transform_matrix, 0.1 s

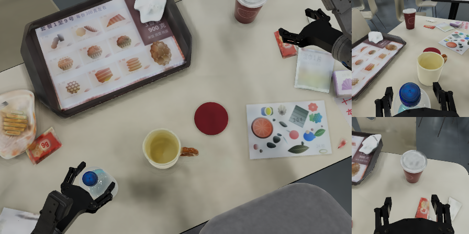R 464 -330 215, 78 21 -58, 27 -96 2, 72. L 299 211 183, 54 -76 -34, -81 -58 0, 71. Camera 131 93 1134, 24 -9 -97, -36 -93 0
right matrix: 0.557 0.271 0.785 0.464 0.175 -0.962 0.208 -0.330 0.812 0.021 -0.584 0.215; gripper: 0.072
left matrix: 0.200 -0.815 0.544 0.299 -0.281 -0.580 -0.765 0.211 0.939 0.000 -0.345 0.183; gripper: 0.071

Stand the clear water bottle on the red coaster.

left matrix: 0.197 -0.816 0.544 0.285 -0.279 -0.578 -0.767 0.234 0.940 -0.001 -0.341 0.182; gripper: 0.072
